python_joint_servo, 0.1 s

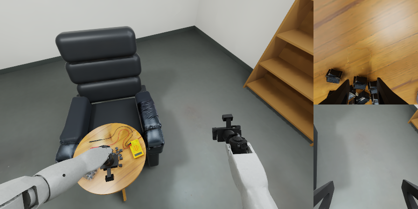R joints 7 -8 -1 97 1 -39 -1, 589 -299 284, 78 -11 -62, 0 -99 17, 89. L joints 33 43 -79 -62 -68 -34 33, 464 333 38, -1 0 -100, -22 97 0, 35. Torso joints -205. Base. Camera 160 60 1022, 63 0 -78, 0 -100 0
right.servo_j([0.114, -0.148, -0.010, 1.691, 0.014, -0.686, -0.013])
right.gripper.move(0.089)
left.servo_j([0.569, 0.746, -1.380, -1.078, -1.186, -0.586, 0.576])
left.gripper.move(0.035)
torso.move(-0.205)
base.move(0.000, 0.000, 0.000)

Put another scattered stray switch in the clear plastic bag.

left.servo_j([0.576, 0.713, -1.384, -1.024, -1.199, -0.591, 0.551])
left.gripper.move(0.036)
